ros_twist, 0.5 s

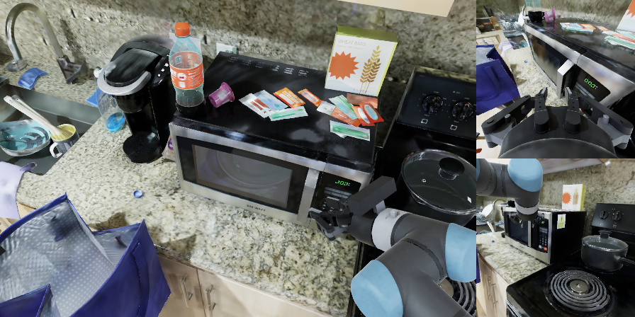R 620 -14 230, 45 68 -57, 83 -55 0, 40. Camera 148 1 859, 63 24 -74, 36 -93 0

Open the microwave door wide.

twist: {linear: {x: 0.035, y: 0.028, z: -0.032}, angular: {x: 0.00, y: 0.00, z: 0.00}}
gripper: {position: 0.040}
